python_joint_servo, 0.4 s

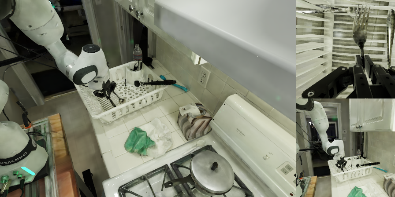R joints -15 11 36 -152 1 170 101, 413 200 59, 9 18 -98, 98 15 12, 8. Camera 291 -523 712, 34 64 -69, 88 -47 0
arm.servo_j([-0.258, 0.199, 0.634, -2.661, 0.016, 2.974, 1.764])
arm.gripper.move(0.008)

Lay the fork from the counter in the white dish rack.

arm.servo_j([-0.258, 0.190, 0.637, -2.664, 0.021, 2.968, 1.765])
arm.gripper.move(0.021)
